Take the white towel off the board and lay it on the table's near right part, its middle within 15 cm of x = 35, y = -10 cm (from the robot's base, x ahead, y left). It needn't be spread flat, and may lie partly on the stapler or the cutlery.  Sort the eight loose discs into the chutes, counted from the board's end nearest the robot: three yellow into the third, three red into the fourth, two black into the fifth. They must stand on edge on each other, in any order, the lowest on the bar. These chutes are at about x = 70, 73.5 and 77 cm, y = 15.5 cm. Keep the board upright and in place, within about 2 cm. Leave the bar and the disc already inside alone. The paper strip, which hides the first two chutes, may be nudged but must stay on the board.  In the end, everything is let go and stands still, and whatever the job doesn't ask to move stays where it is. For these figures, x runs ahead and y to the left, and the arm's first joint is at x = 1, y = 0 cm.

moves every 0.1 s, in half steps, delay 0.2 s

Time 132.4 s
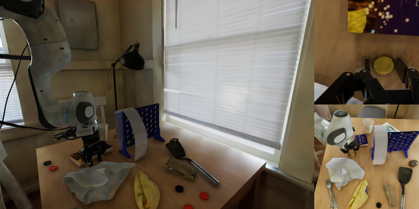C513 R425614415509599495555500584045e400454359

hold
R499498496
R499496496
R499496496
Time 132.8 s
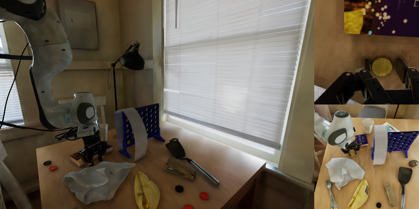C513 R425614416509599495555500584045e400454360

R499496496
R499496496
R499496496
R499496496
R499496496498500501460
R499496496498500501460
R499496496498500501460
R499498496498500501469
R499498498498500501470
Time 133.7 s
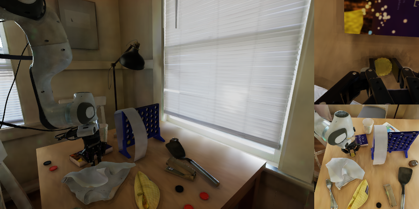C513 R425614416509599494555500584030e400454360

R497498499500500500470
hold
hold
hold
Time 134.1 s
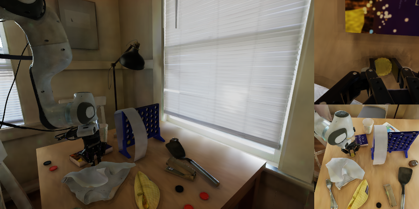C513 R425614415509599494555500584030e400454359

hold
R498472501
R500448500
R509400495504500505490
R516360491508502510490
R549354475523502524490
R574366463532502534490
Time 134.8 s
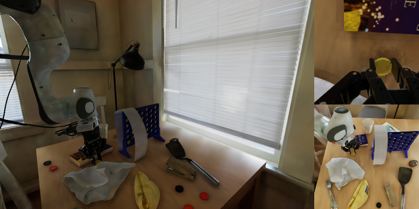C513 R425605417508600495556500583030e399449353

R570410458528502527490
R582428454533502529490
R582434460537502534490
R587426471544502542490
